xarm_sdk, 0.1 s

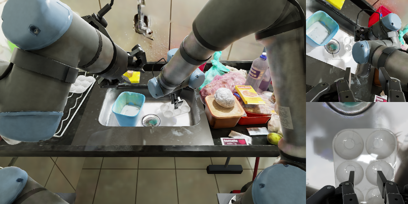R 568 -133 -76, 6 -5 -100, 94 34 4, 36. L 276 27 318, 64 -29 -71, 24 -80 55, 45. Camera -155 -36 613, 73 2 -68, 1 -100 -2
right.set_servo_cartesian([567.8, -133.1, -76.3, 177.7, 3.6, 109.6])
right.set_gripper_position(345)
left.set_servo_cartesian([276.0, 26.6, 318.3, 142.3, -26.3, 35.9])
left.set_gripper_position(432)

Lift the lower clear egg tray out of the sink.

right.set_servo_cartesian([568.7, -135.1, -90.9, 177.7, 3.7, 109.8])
right.set_gripper_position(347)
left.set_servo_cartesian([276.0, 26.5, 318.6, 142.3, -26.3, 35.9])
